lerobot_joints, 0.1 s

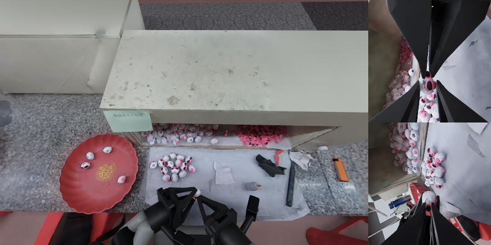R joints -12 55 -68 -131 127 -30 8, 354 3 88, 67 55 -50, -50 -16 -85, 7. L joints 16 53 -23 -125 -35 -18 -20, 370 26 73, 47 -81 -36, -64 -3 -77, 23. Camera 371 44 538, 43 2 -90, 2 -100 -1
{"right_j1.pos": -12.5, "right_j2.pos": 55.4, "right_j3.pos": -67.9, "right_j4.pos": -130.5, "right_j5.pos": 127.0, "right_j6.pos": -30.1, "right_j7.pos": 8.3, "right_grip.pos": 8, "left_j1.pos": 15.6, "left_j2.pos": 52.7, "left_j3.pos": -22.8, "left_j4.pos": -125.1, "left_j5.pos": -35.0, "left_j6.pos": -17.9, "left_j7.pos": -19.7, "left_grip.pos": 25}

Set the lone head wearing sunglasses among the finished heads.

{"right_j1.pos": -12.5, "right_j2.pos": 55.2, "right_j3.pos": -67.1, "right_j4.pos": -129.5, "right_j5.pos": 127.4, "right_j6.pos": -28.9, "right_j7.pos": 7.6, "right_grip.pos": 3, "left_j1.pos": 15.5, "left_j2.pos": 52.6, "left_j3.pos": -22.9, "left_j4.pos": -125.3, "left_j5.pos": -34.9, "left_j6.pos": -17.9, "left_j7.pos": -19.7, "left_grip.pos": 20}
